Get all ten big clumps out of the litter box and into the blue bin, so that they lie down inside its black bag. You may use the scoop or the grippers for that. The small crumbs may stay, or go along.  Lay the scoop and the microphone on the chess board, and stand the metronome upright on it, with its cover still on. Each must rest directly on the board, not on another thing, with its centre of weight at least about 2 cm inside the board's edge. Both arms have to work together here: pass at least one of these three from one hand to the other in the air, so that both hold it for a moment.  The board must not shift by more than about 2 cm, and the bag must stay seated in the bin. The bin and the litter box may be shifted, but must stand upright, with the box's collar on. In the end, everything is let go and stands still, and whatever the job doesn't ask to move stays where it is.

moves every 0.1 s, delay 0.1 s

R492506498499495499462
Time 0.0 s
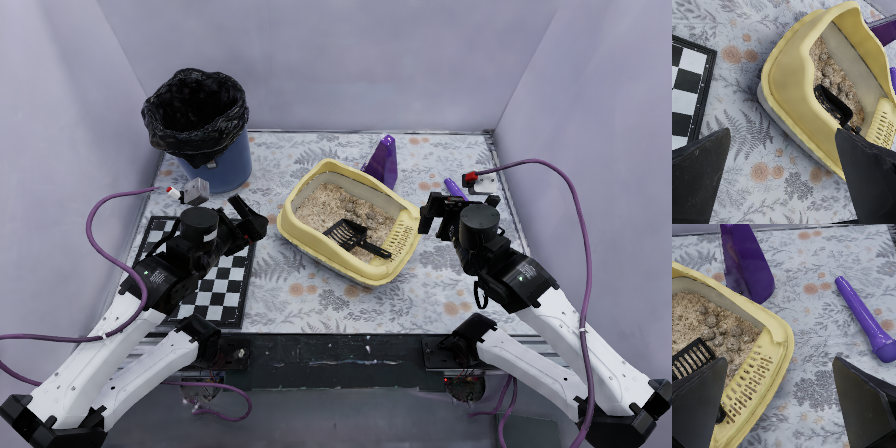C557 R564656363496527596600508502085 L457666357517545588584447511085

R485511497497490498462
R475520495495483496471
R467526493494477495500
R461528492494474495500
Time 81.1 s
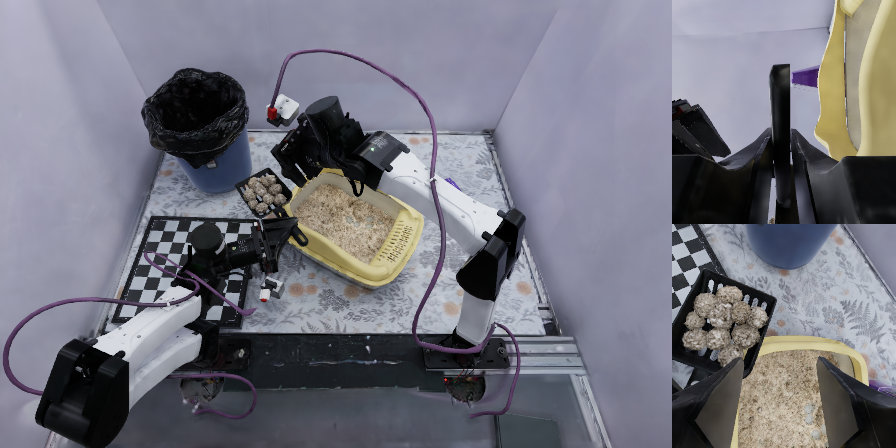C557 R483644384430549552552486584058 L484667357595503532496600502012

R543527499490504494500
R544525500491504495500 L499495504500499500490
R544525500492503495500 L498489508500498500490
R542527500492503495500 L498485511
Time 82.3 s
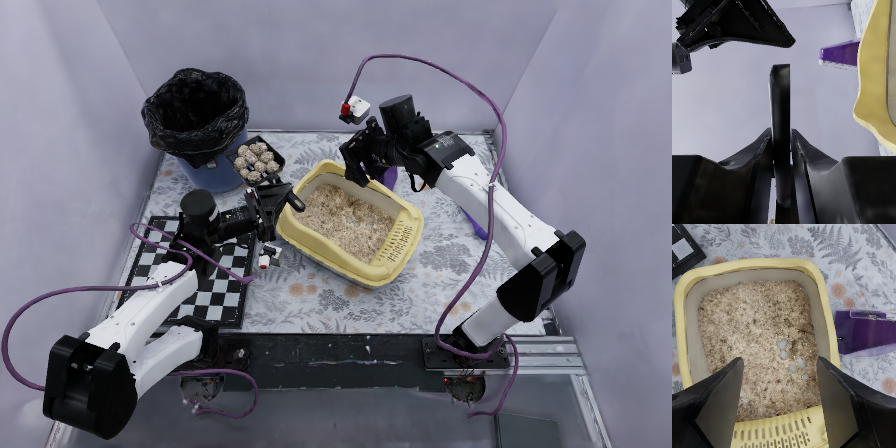C557 R516651388440558555563492577058 L482648369592502539497600503012

R537536502492504495500 L488476535498490501490
R539537503492504495500 L486476539499488500490
R538537503493504496500 L484481542499486500490
R537538503493504496500 L482484544499484500490
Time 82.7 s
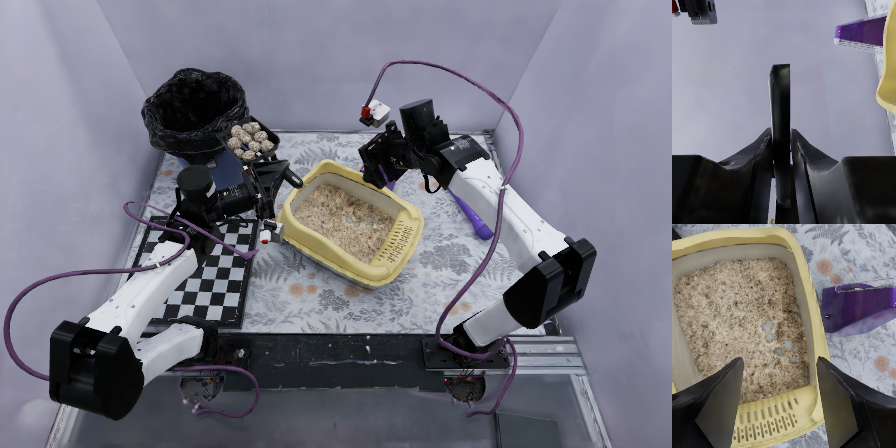C557 R527655389445561557568493573058 L480641378589503545496600502012

R537537503493504497500 L481485545499483500490
R535535505495503497500 L480485546500481500490
R535534507496503498500 L478486547500481500490
R535534507496503498500 L477487548501480500490
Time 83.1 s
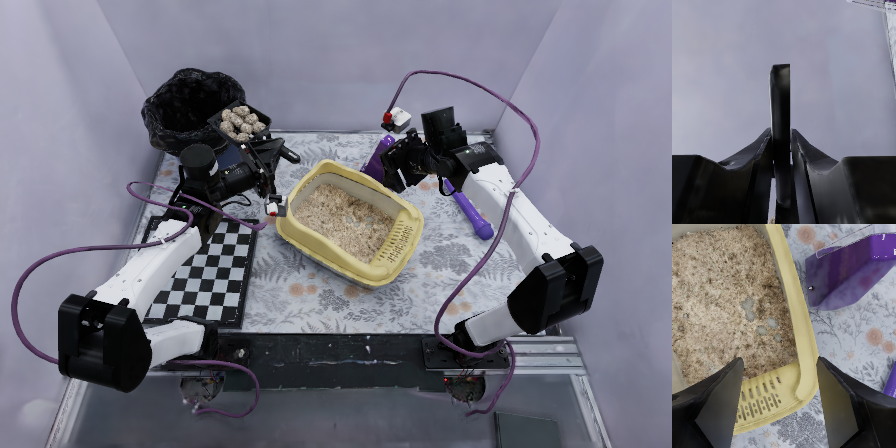C557 R540662391451565558572494569058 L477638391582504557495600500012

R535533507497503498500 L476488548501480500490
R535533507497504498500 L476488548501479499490
R535534505497504498500 L476487547502479499490
R535534504497504499500 L475486547502479499490
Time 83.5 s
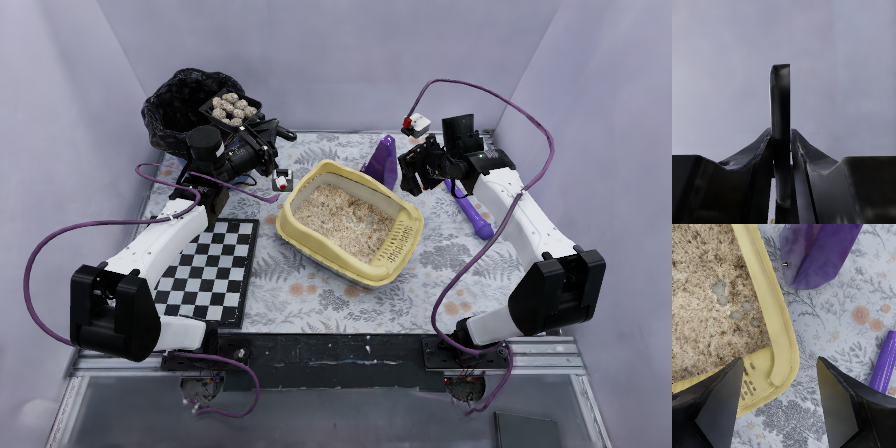C557 R552668393456567560577494563058 L472637405572506569494600497012

R536534504497504499500 L475486547503479499490
R536534503497504499500 L475485547503479499490
R535534503498503498500 L475486546503479499490
R535534502498503498500 L475485545504480499490
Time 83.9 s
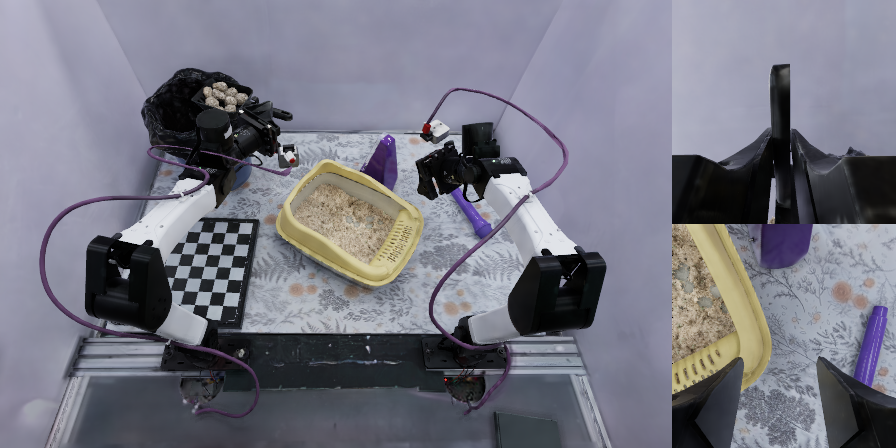C557 R564674395462568563582493557058 L468636419559507581493600496012

R535535501498503498500 L475486545503480499490
R536535501498504499500 L475487544503481499490
R536537501498504499500 L474488544503481496490
R536538500497504499500 L473490543502481494490
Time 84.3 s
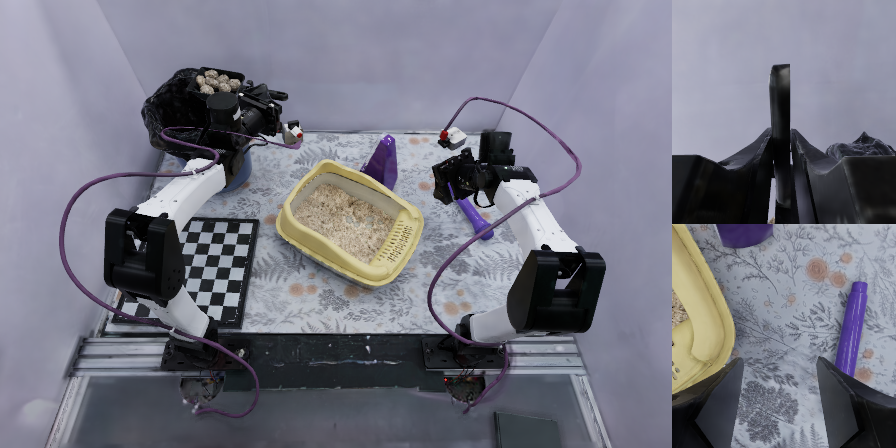C557 R578680396469568566586491550058 L463635435543506590493600496012

R536540500497503499500 L473491534501483487490
R536543500496503499500 L473489525501486480490
R536546499496503499500 L475488512502490475490
R535548498496504500500 L477483506504493472490
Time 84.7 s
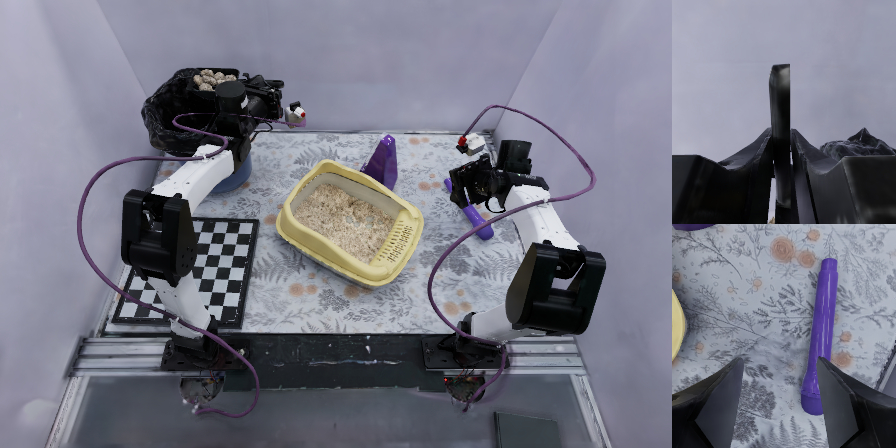C557 R591686396476568569589488543058 L458638444532506594505600492012

R533546498497504500500 L481480503505495470490
R532545500498504500500 L483482501505496470490
R527546502497503501500 L483486501504497470490
R522549504497502502500 L483491500504497470490
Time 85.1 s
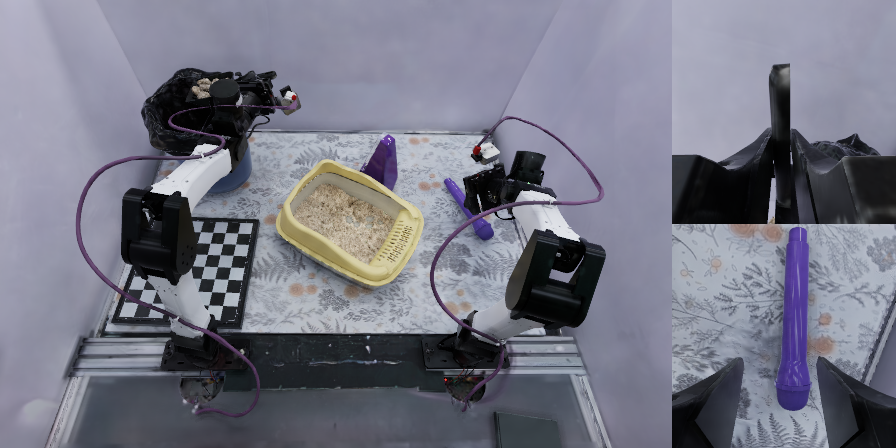C557 R602693397482568571592485537058 L455634445529497596530595494012

R513548502495501504500 L481495500503497470490
R507547500494500505500 L479498500502497470490
R501538497494499505500 L477497500502497471490
R498531495495498504500 L476496499503498471490
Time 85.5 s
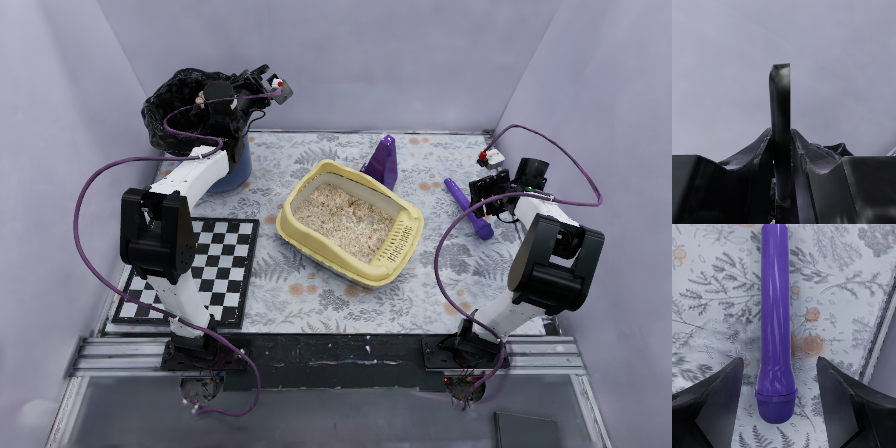C557 R607700399484569571593487534058 L452633445526490596551586495012

R496525493495498503500 L475497499503498471490
R495524493495498503500 L474498499502498471490
R495525492495499504500 L474497498502498472490
R495525492495499504500 L474497498503498472490
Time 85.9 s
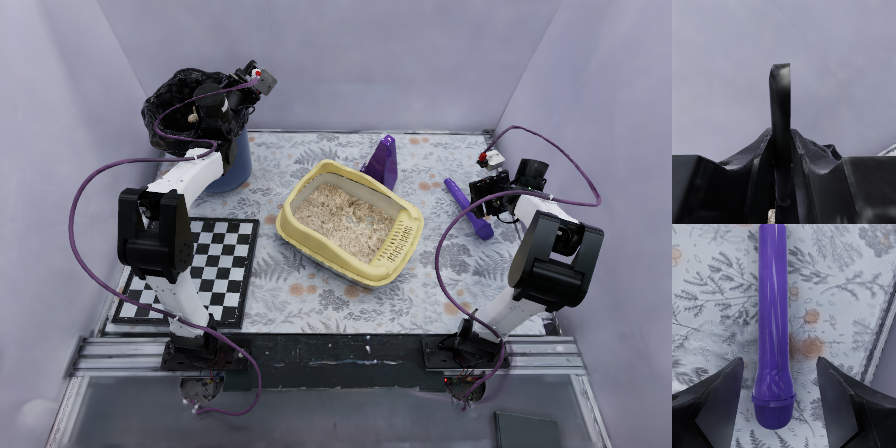C557 R607701400483569571593487535058 L445633445521484596572569496012

R496523492495499503500 L474499498502498472490
R497516494496499502500 L475499498502499473490
R499505498 L480500498502499478490
L482502498501499481490
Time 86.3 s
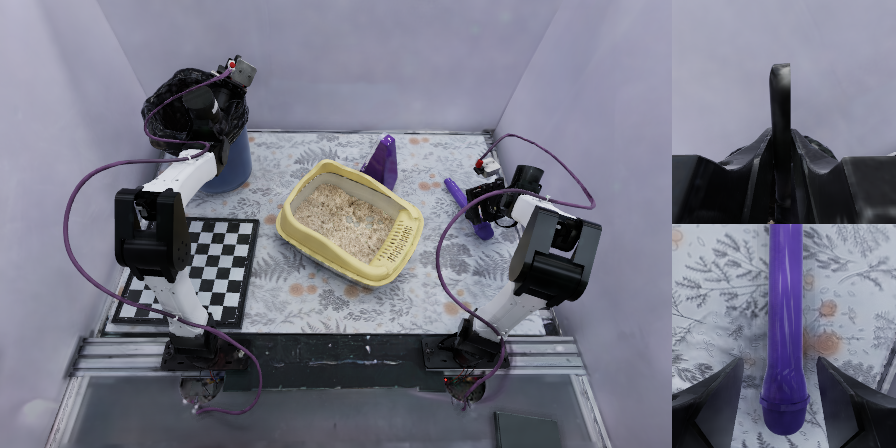C557 R606707398481571567593491536058 L439632445515478596586551498012

L485505498500499483490
L484506498500499483490
L484507498499498485490
L483507499499498485490
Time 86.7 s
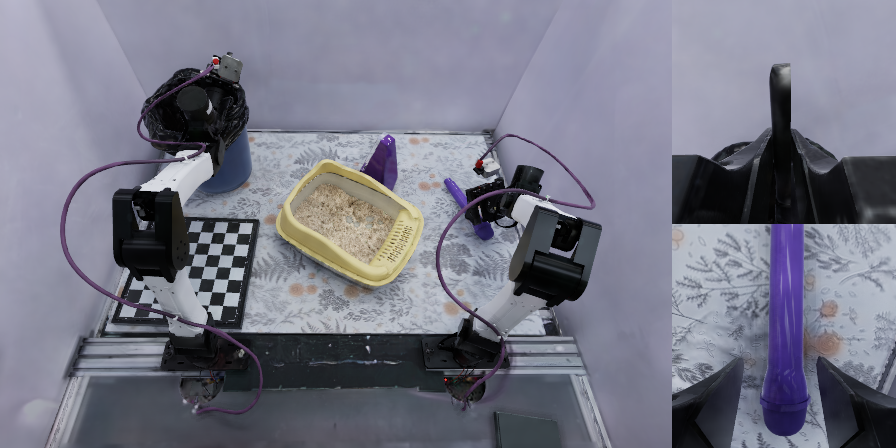C557 R606707398480571567593491536058 L437631445513476596592540498012

L483506499499498485490
L485506499500498488490
L487506499500498491490
L490507499500498494490
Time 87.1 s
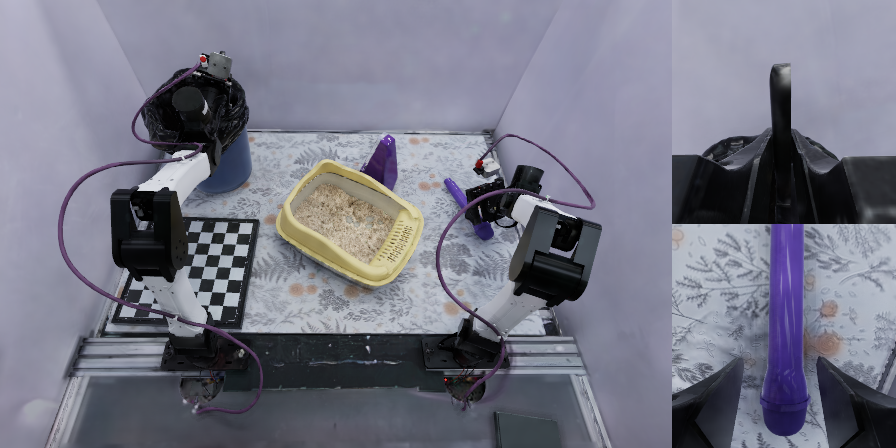C557 R606707398480571567593491536058 L434631445510474596595531499012

L492508499499498495490
L492509499499498496490
L492509499499498497490
L493508499499498497490
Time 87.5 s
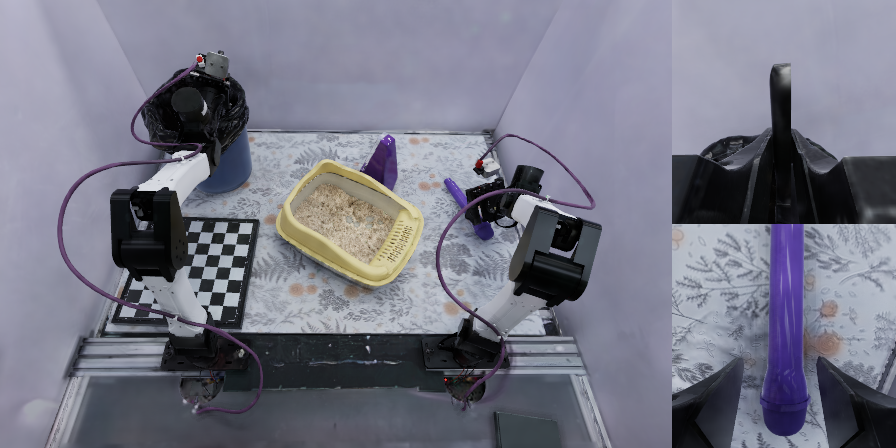C557 R606707398480571567593491536058 L434632445509474596596529499012

L495503499
L498500499
L500499500
hold
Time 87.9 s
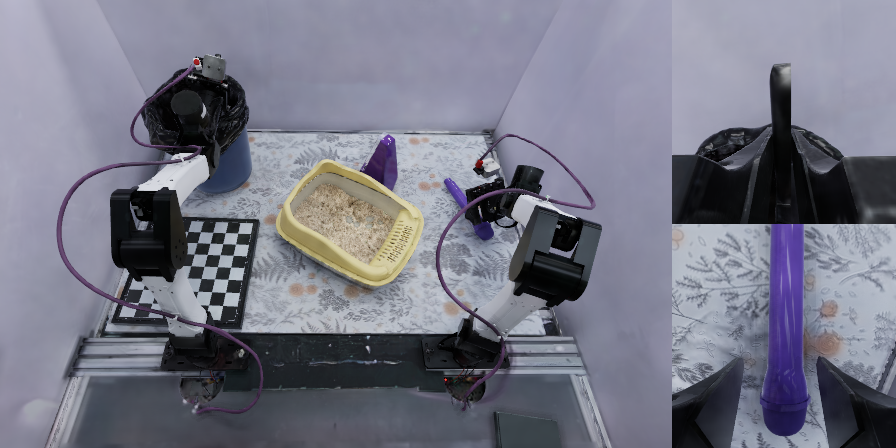C557 R606707398480571567593491536058 L432633445507475596596527500012

hold
R501505508501501500500 L503499500500500505490
R501510517503501499500 L507498500500500510490
R500518524503502499500 L511497500500500517490
R498526527 L516495500499501522490
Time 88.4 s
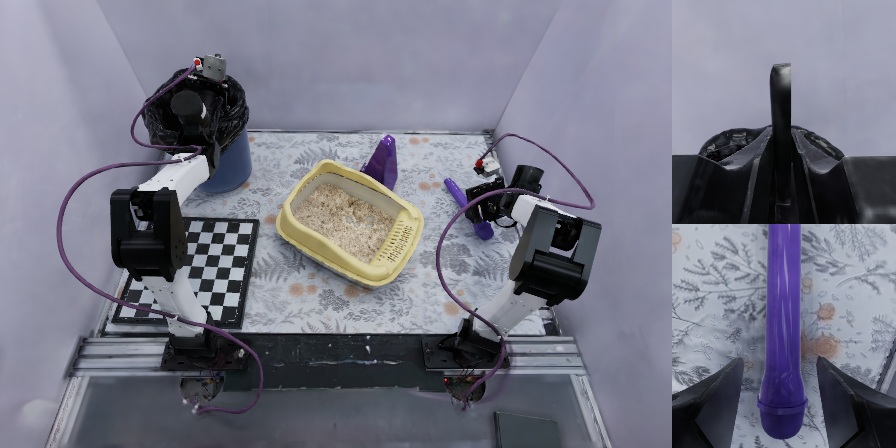C557 R607709400481570569593490536058 L432633445507474596595531502012

R496527524500502500500 L521494500499501527490
R494522522499501500500 L525492500499502530490
R496511518 L528487500500502532490
R499503516 L528483499501503533490
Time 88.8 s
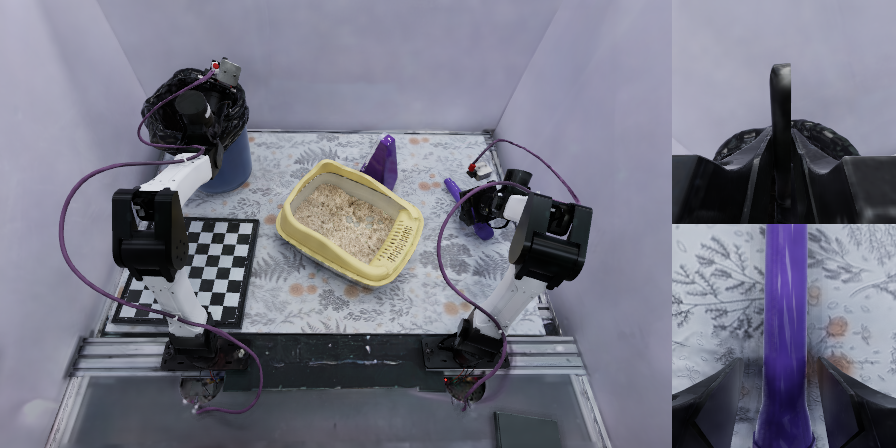C557 R605717403480572566593492536058 L435634445510479597586552502012

R499499513502501499460 L527481500501502533490
R499499511502501499460 L526483500500502533490
R499500510501501500460 L524483501499501533490
R498500509501501500467 L523485503499500533490
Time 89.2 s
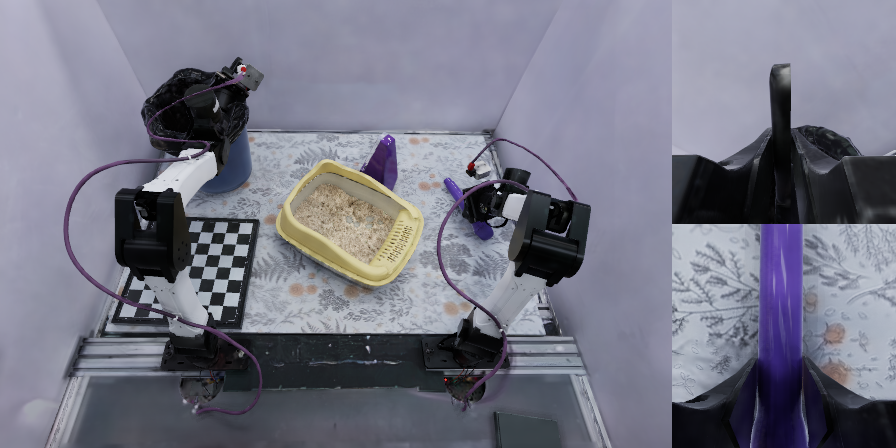C557 R606717404481572567593491536034 L440632446516484597568573501012

R498500508501501500467 L521488505498498533490
R499500505501501500467 L519491507498496533490
R500500503 L516496508497494532490
L512500508496492532490
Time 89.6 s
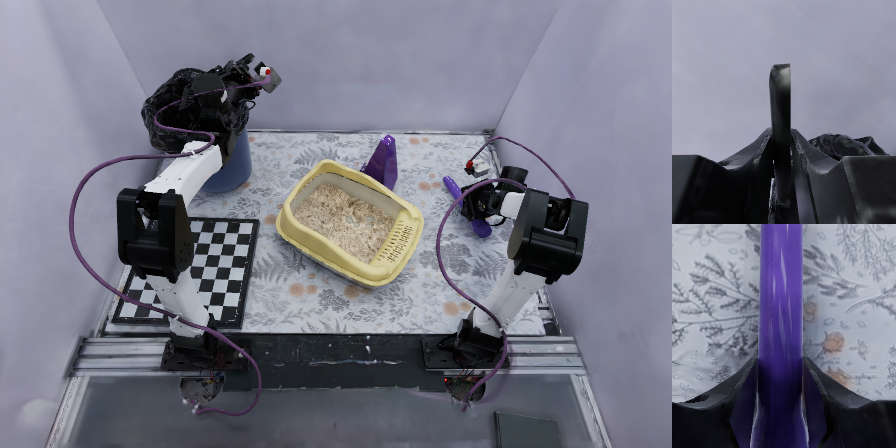C557 R605717406481571568593491535034 L445628447518488598548588502012

R501487499 L504502500494489529490
R502474497 L498499491494486527490
R502464496 L489497478494483520490
R503456494 L482493467495482514490
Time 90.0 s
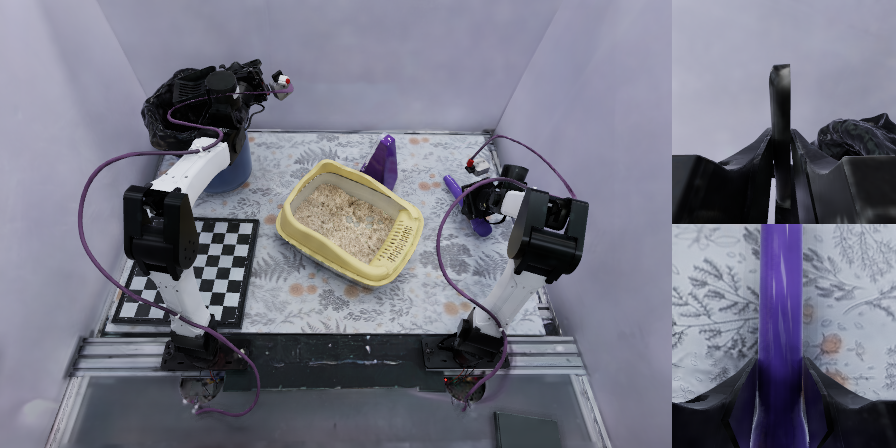C557 R605716407481572567593492535034 L446631447511497599525597500012

R503462494 L477489456497481508490
R502474493 L475484450498482505490
R501487491 L476482449499482503490
R501494490 L477486450498483503490
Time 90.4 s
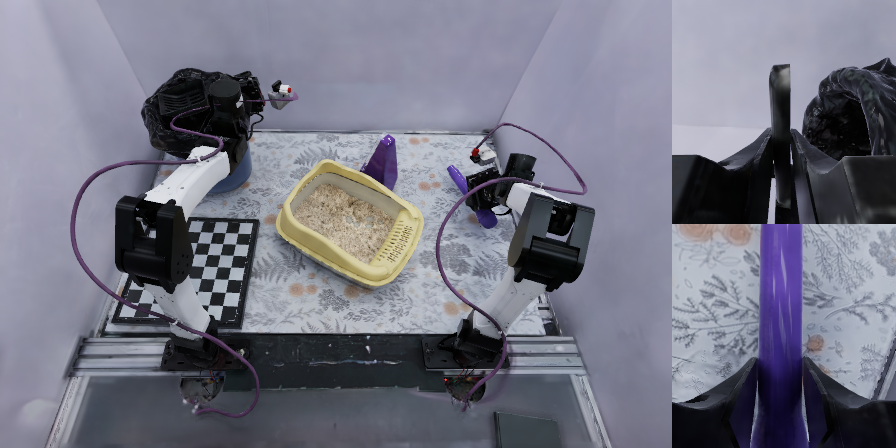C557 R606707408482570569593490535034 L439632437493503600517599498012

R502493492 L478494451497484502490
R502492494 L478499452496485502490
R501491495 L479502452496486502490
R501492497 L479502452496486502490
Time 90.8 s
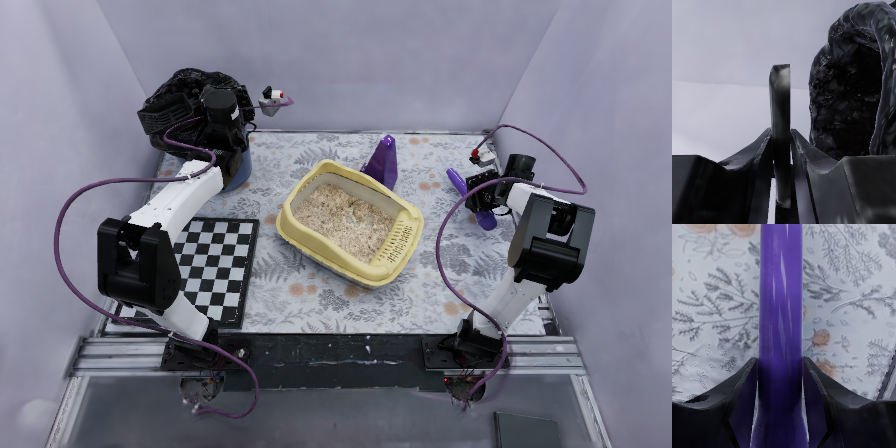C557 R605707406481572567593492535034 L432631424477504597516599499012

R501495498 L479504453496487501490
L479506454496487500490
R499504499 L479509455496487500490
R499504499 L479512456495487499490
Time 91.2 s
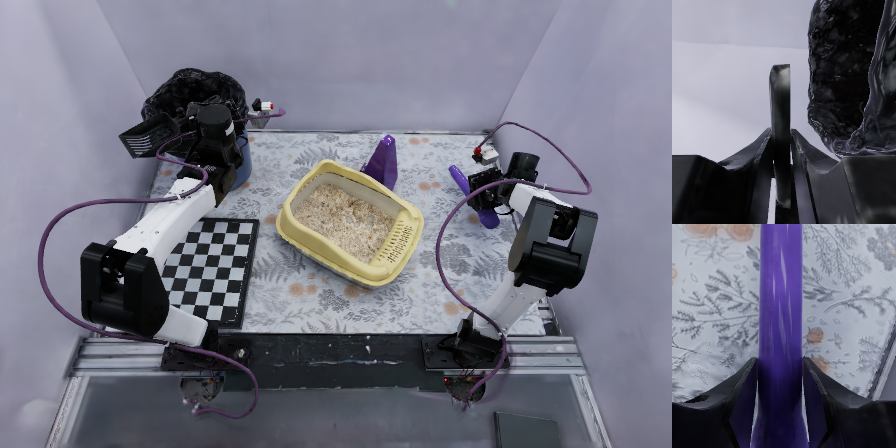C557 R606704406482571568593490535034 L425634410463507593515599499012

R499504499 L479515458495487499490
R499504499 L478518459495487499490
R499504499 L477521461495487499490
R499504499 L476523462495486499490
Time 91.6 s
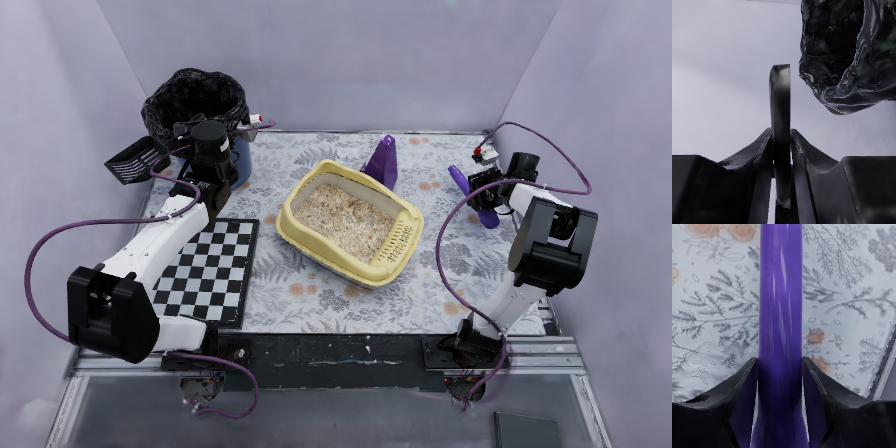C557 R606704406481570568593490535034 L419638400453510588516599498012

R499504499 L476524464496486498490
R500504499 L474525465496485498490
R500504499 L472527466496485498490
R500504499 L471527467496485498490
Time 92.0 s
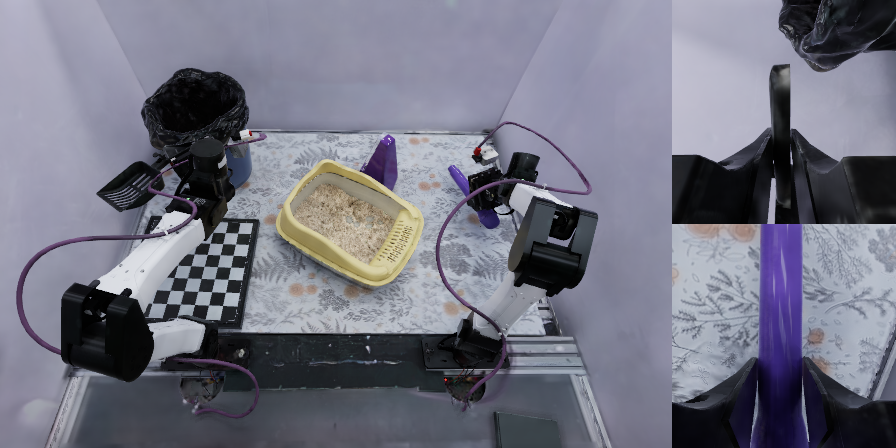C557 R606704406481570568593490535034 L412645390442513581518598497012

R499504499 L472529468496485498490
R499504499 L473530470496485498490
R500503499 L473531472497485498490
R500503500 L474532473497485499490
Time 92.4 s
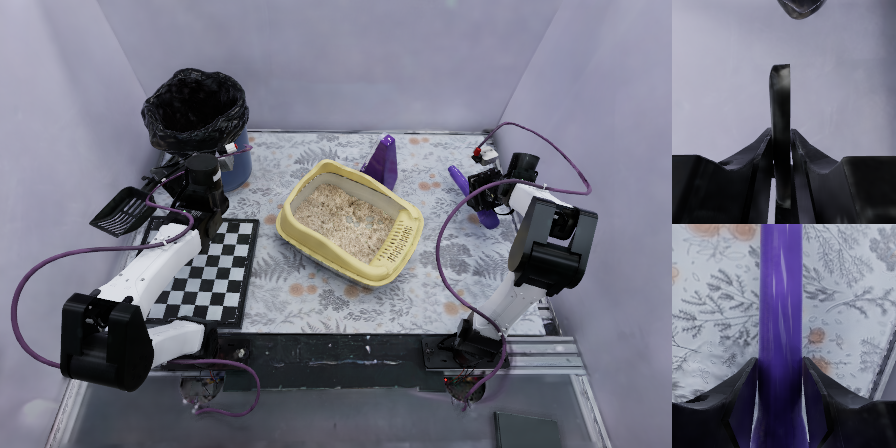C557 R605705406481571568593491535034 L404655382432517571520598496012

L474532474498485498490
L475530476499485498490
L476530478500486498490
L477533480500486498490
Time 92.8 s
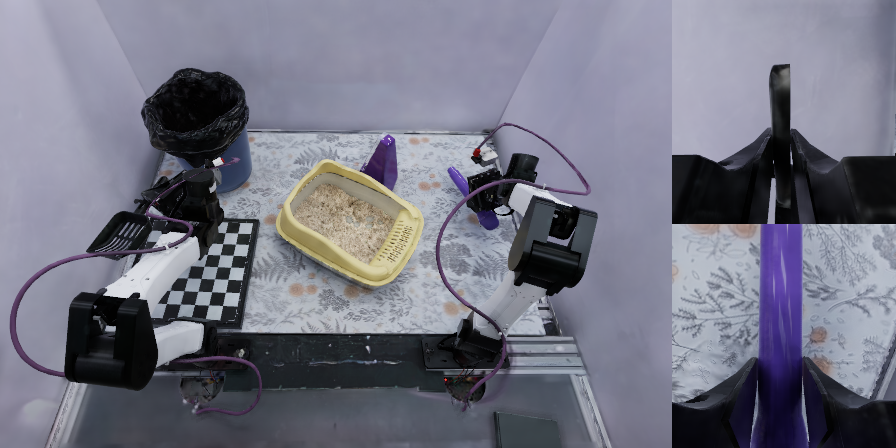C557 R605706405481571568593491535034 L395666374421521558523597496012

L479537482499486498490
L480538484499486498490
L481538485500487498490
L482538485500488498490
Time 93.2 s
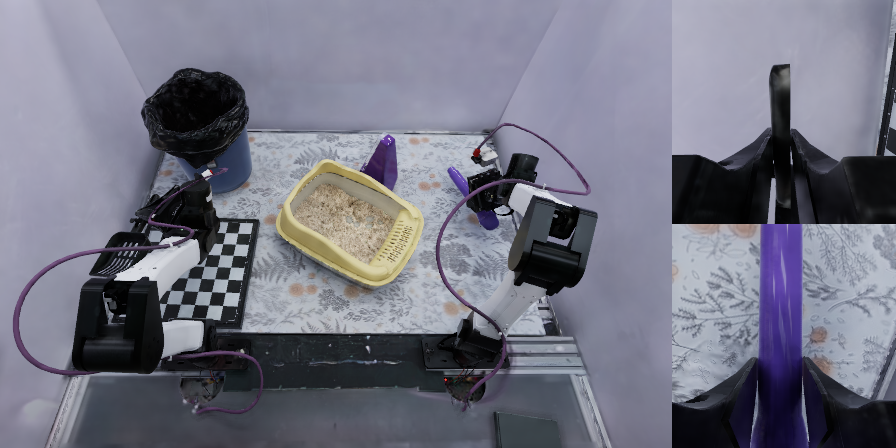C557 R605706405481571568593491535034 L389679369415524547525597497012

L484539486501489498490
L486539488501489498490
L488538490501490498490
L490534492502491499490
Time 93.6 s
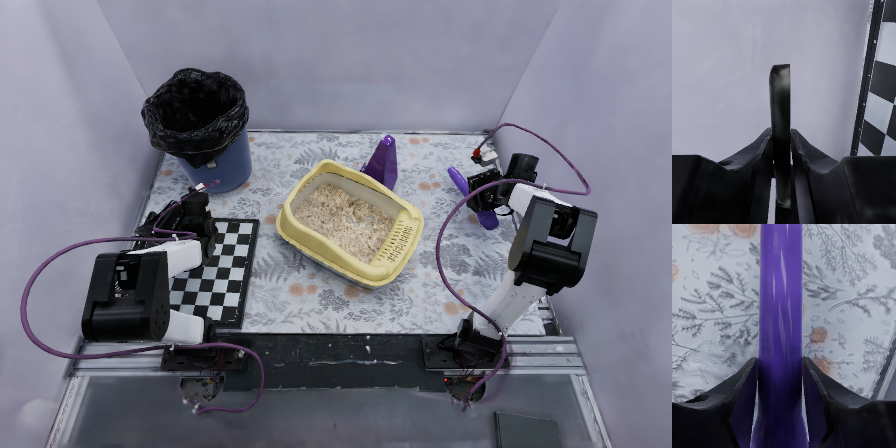C557 R605706405481571568593491535034 L384692365412528538528596497012

L493525493502493499490
L495520495503495500490
L496516496503496500490
L497516496502496501490
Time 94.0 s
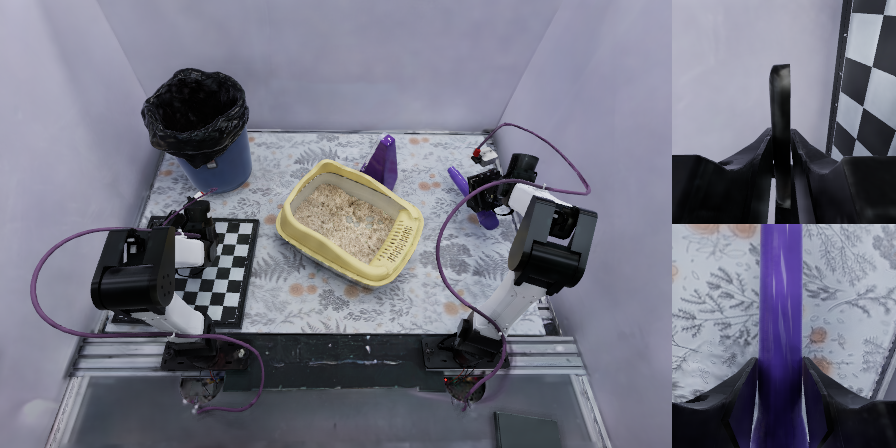C557 R605706406481571568593491535034 L383700364411529534530595499012

L497514496500496501490
L498509496500497501490
L498507496
L498507495
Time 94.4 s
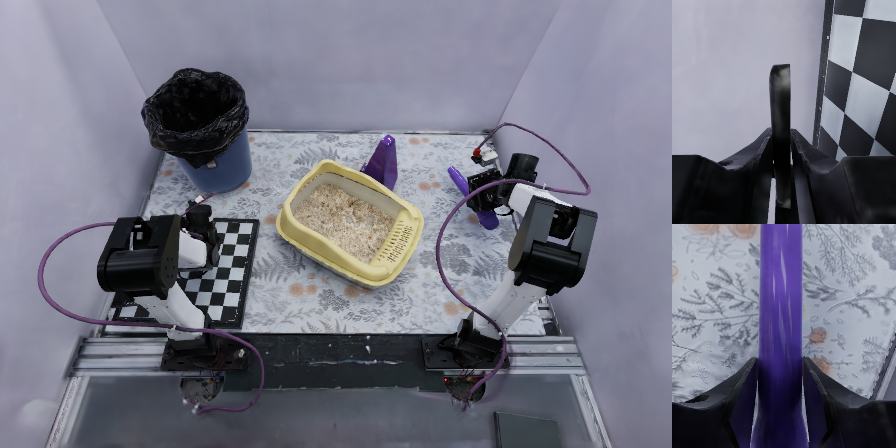C557 R605705406481571568593491535034 L382704364410528534530595501012

L499510495
L499511495498498501490
L499508496
L499505496
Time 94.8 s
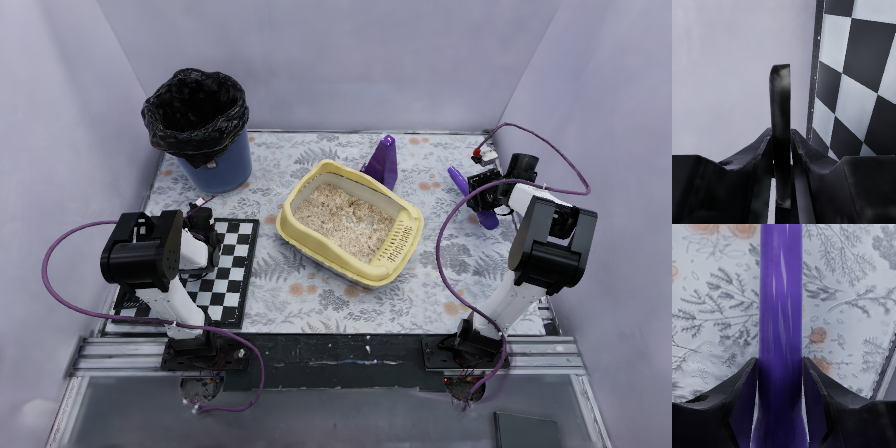C557 R605705406481571568593491535034 L382707363410528534530595501012

L499502496
L499501495
L499502495498498501490
L499502494497498501490
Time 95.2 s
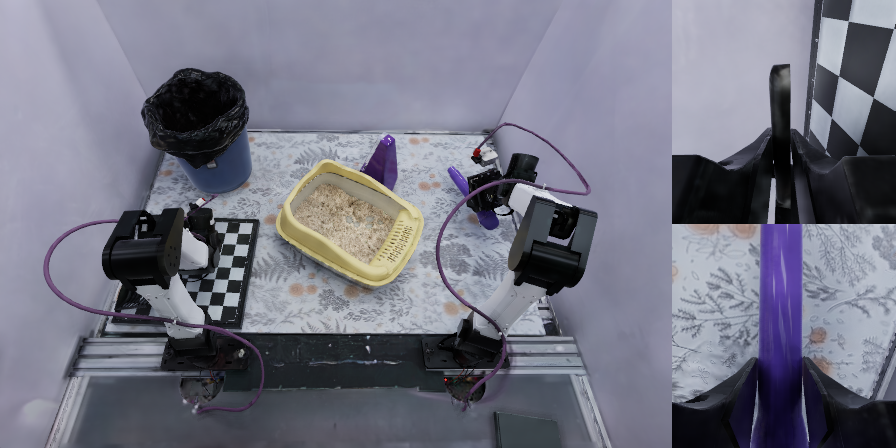C557 R605705406481571568593491535034 L382707364410528534530595502012

L499502495497498501490
L499501496
L500501497
L500502498
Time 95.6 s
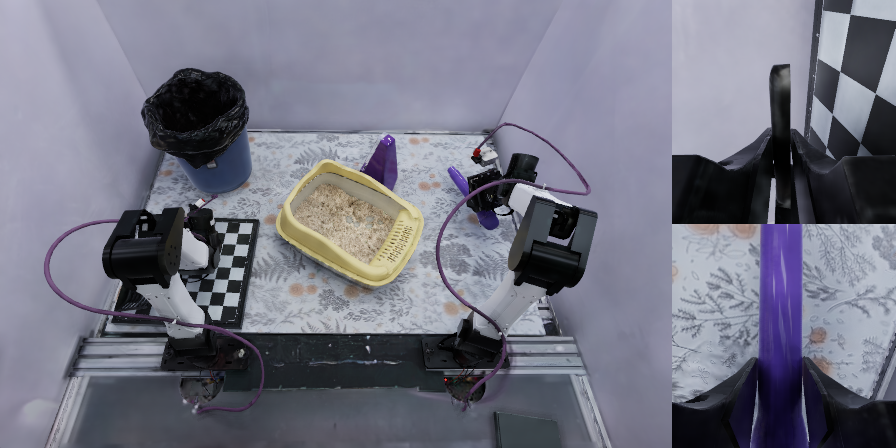C557 R605705406481571568593491535034 L382707363409527532529596502012

L500502499
hold
hold
hold
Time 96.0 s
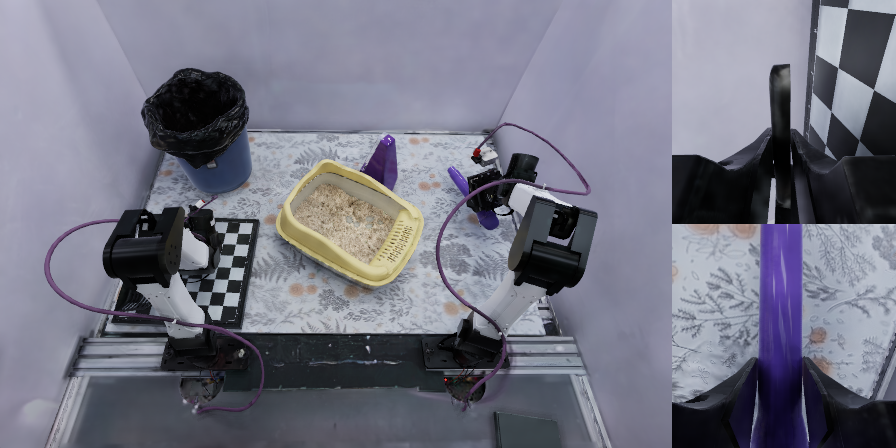C557 R605705406481571568593491535034 L382708362409528531529596500012

hold
hold
L500499501501500500518
L500499501501500500518
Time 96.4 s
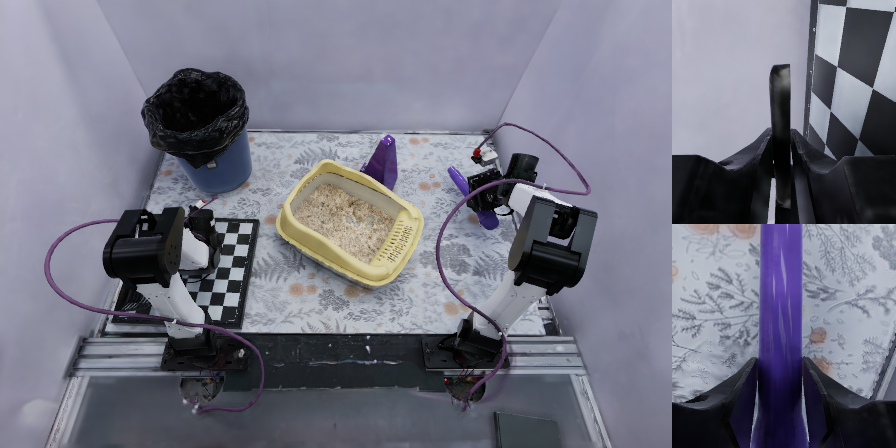C557 R605705406481571568593491535034 L382708362409528531529596500012

L500499501501500500517
hold
hold
hold
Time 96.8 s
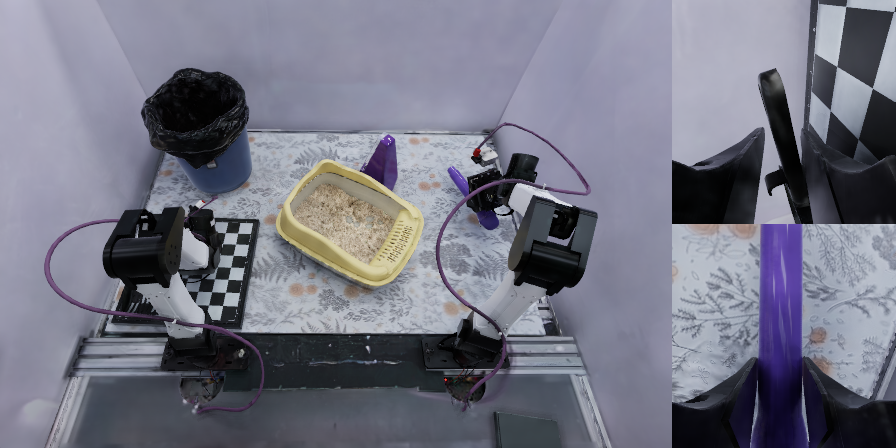C557 R605705406481571568593491535034 L382708362409528531529596500029

hold
R495493497499499500490 L502503501498501495505
R489487495 L503508501496502490505
R481477492499498501490 L504508501495503485500
R474467489500498502490 L505505504497503481500
R467458488501497502490 L507505504498503477500
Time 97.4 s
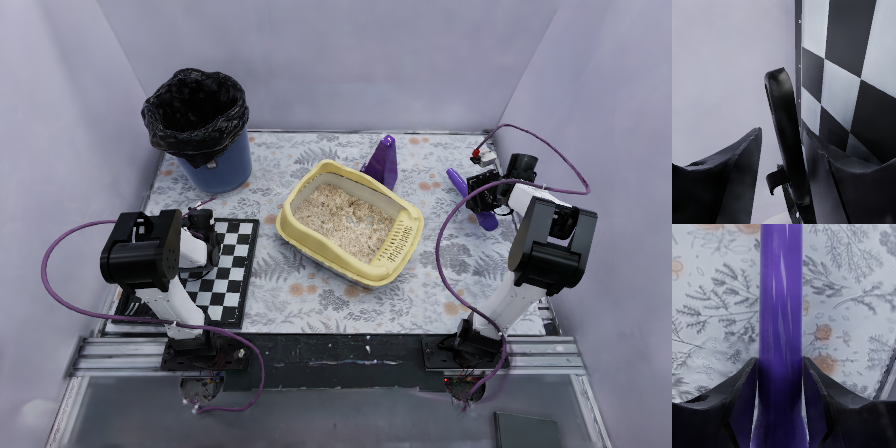C557 R604705404480572566593493536034 L382709361411535529536593497033

R464455487 L509508503496503475500
R463459485500498502490 L511511500495503472512
R462463484 L513512497494503470512
R462465484498500502490 L516510496494503469509
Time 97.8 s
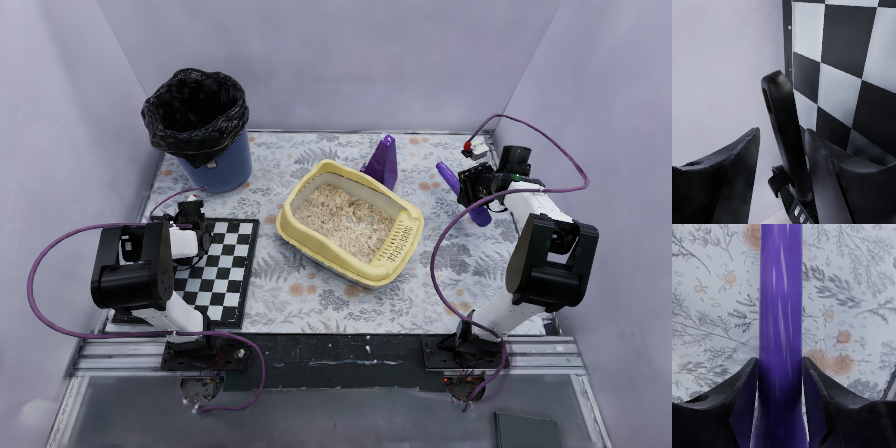C557 R593694401476571567591493541034 L382710362420552528553584496040

R462466483498500502490 L519507496495503468500
R462467483499500502490 L522504496494503468500
R462469483499500502490 L525503495494503467500
R462470482 L525494492493503468500
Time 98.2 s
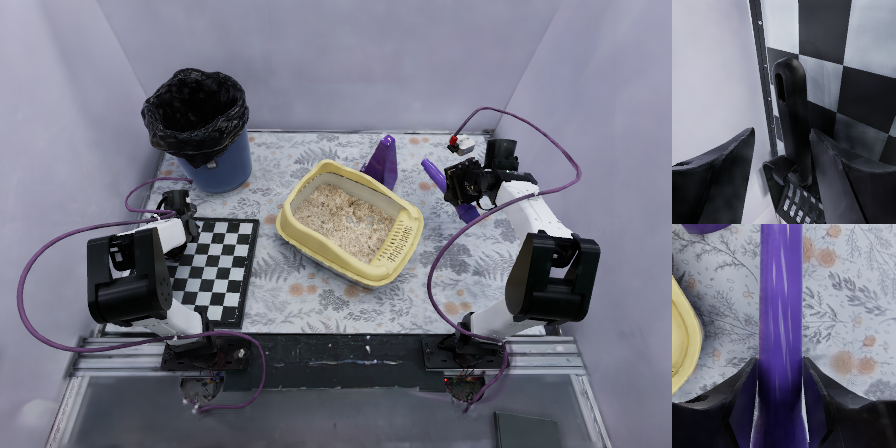C557 R579686396471571564589496545034 L385711361438575525576565494045

R461471483499501502490 L524486490493502469500
R465473484 L519473487495502477500
R469475485500502502490 L515463486496502484500
R475478487 L513461484497502490500
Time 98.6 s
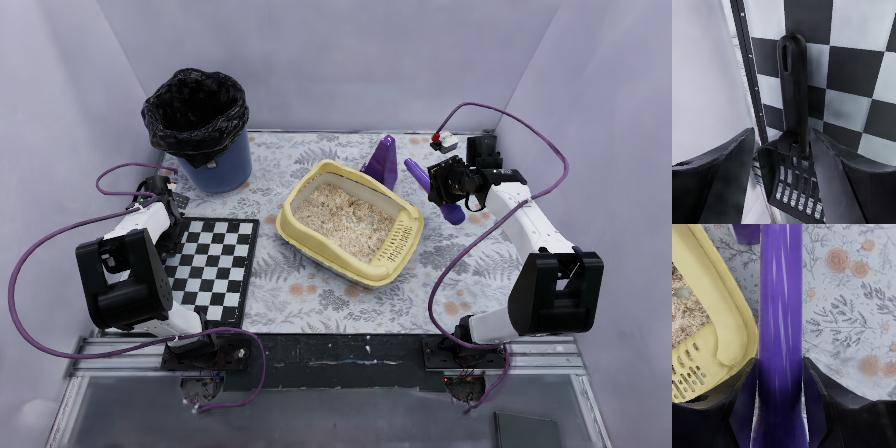C557 R567681392468571562588498547034 L387704359454586520587548493045

R476479488500502501490 L508459480498503498500
R476479489 L504459476499503504500
R475478489501501501490 L502458472499503508500
R474479488 L499455470500503512500
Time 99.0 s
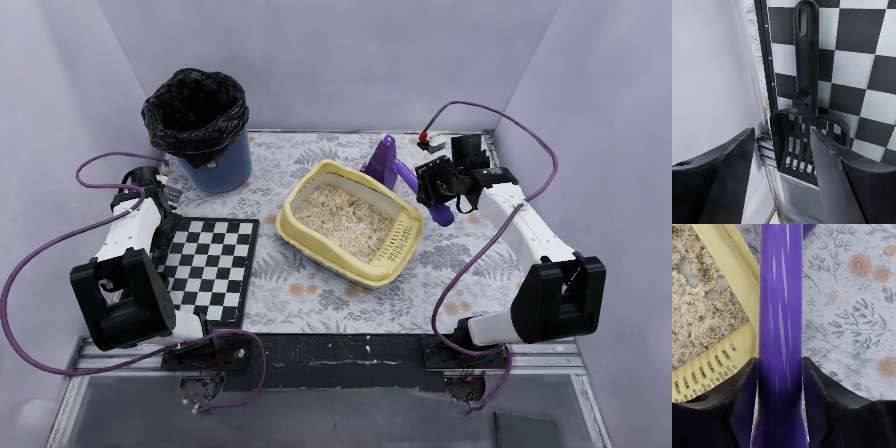C557 R559678389467572561587499549034 L388693354453586521587549494045

R474478488501502501490 L499454470499504513500
R475479488502502501490 L499456472499504514500
R474478489 L500456471499504514500
R475480488502502501490 L500456472499504515500
